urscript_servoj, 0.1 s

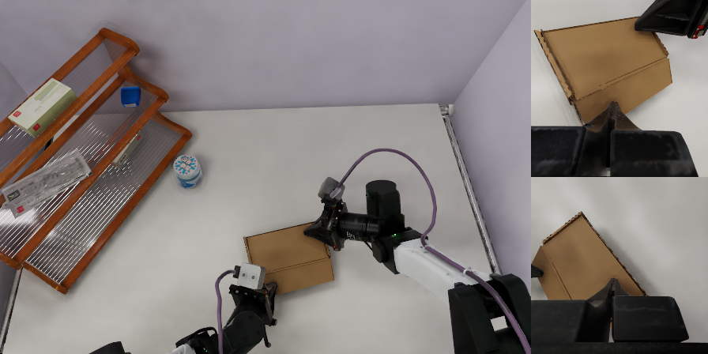R joints 11 102 49 11 -51 -22, 358 -108 70, 31 85 -42, 88 -42 -20, 0. L joints -63 99 29 47 -32 -34, 241 -20 54, 82 -46 -34, -34 -87 35, 0. Camera 58 13 918, 46 -3 -89, -4 -100 1
servoj([0.1965, 1.7797, 0.8480, 0.1986, -0.8864, -0.3818]) # right
rq_move(255) # right
servoj([-1.1045, 1.7248, 0.5023, 0.8136, -0.5593, -0.5966]) # left
rq_move(255) # left

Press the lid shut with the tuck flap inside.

servoj([-1.0998, 1.7416, 0.4975, 0.8442, -0.5497, -0.5944]) # left
